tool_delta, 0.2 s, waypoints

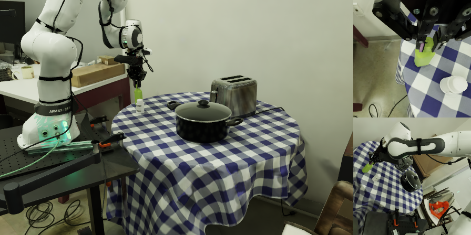R -213 490 1666, 0 100 1, 81 0 -59, 19. Camera 609, 0 38 93, 100 0 0

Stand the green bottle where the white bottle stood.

R496500457500499500481
